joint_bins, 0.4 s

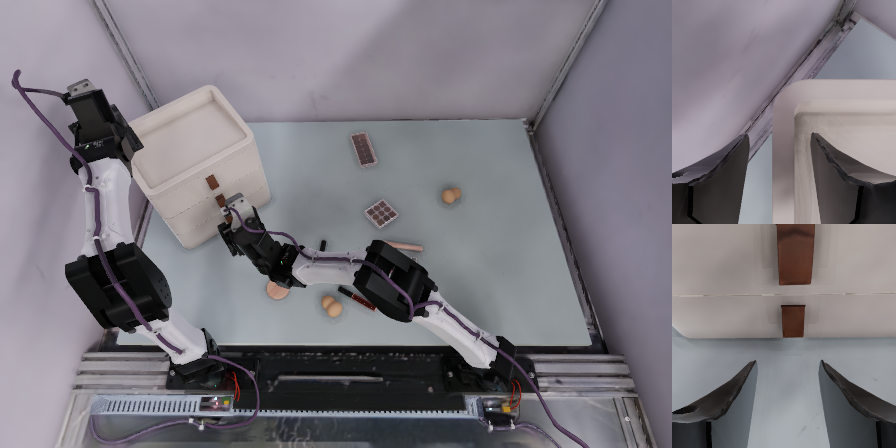R joints 67 144 107 21 27 9, 337 283 75, 76 60 -24, 62 -79 -3, 45. L joints 21 95 93 -29 -15 -9, 430 518 276, 68 53 -50, 62 -78 1, 45. Camera -175 7 949, 51 3 -86, 1 -100 -2

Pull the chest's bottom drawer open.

126 137 143 123 125 127 134 128 128 128 129 128 128 134
